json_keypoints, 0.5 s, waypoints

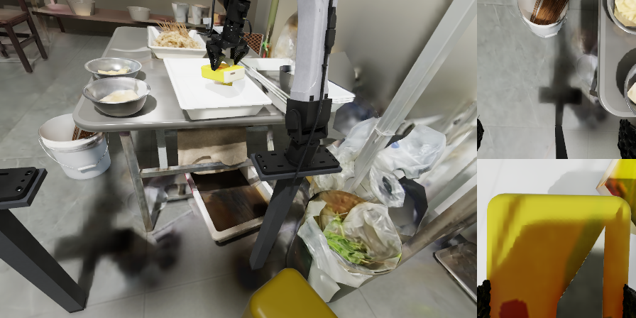R 395 -206 103, 19 12 -97, 54 -84 0, 85. L 271 358 312, 45 0 -90, 2 -100 1, 94. Camera -334 -31 342, 71 -28 -64, -26 -96 13
{"right": {"points": [371.8, -220.8, 219.5, 366.4, -161.8, 102.8, 422.6, -249.9, 102.4]}, "left": {"points": [217.9, 358.0, 419.7, 272.8, 301.2, 312.8, 269.9, 415.1, 311.6]}}

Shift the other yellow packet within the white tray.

{"right": {"points": [367.3, -223.6, 215.7, 358.7, -169.6, 97.9, 411.8, -253.4, 97.4]}, "left": {"points": [217.8, 357.9, 419.7, 272.6, 301.1, 312.9, 269.8, 415.1, 311.6]}}
